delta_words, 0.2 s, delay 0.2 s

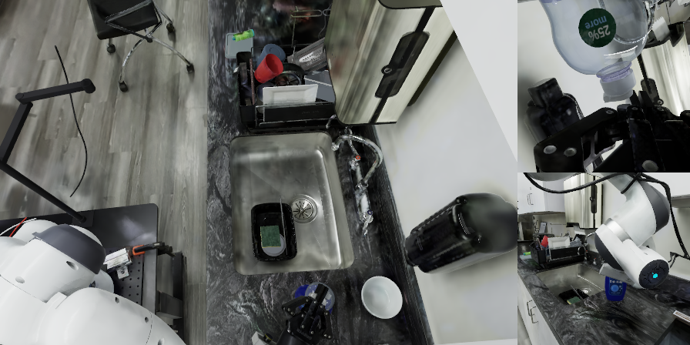R 139 800 100, 50 0 87, -80 -38 46, 6. Camera 1085, -1 89 45, 100 1 0

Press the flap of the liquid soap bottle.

R left 7 up 17 near 11 tipaway 0 open 2
